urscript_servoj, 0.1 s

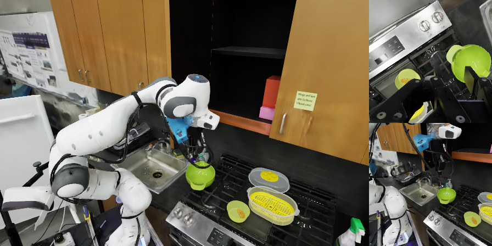R joints 7 -52 -24 -124 -7 79 3, 254 -132 660, 12 20 -97, 23 95 22, 37. Camera -210 -722 1145, 52 74 -42, 82 -58 0
servoj([0.1214, -0.9113, -0.4256, -2.1640, -0.1148, 1.3848, 0.0523])
rq_move(149)

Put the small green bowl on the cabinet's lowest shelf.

servoj([0.1639, -0.9295, -0.5018, -2.2646, -0.1402, 1.5219, -0.0618])
rq_move(150)
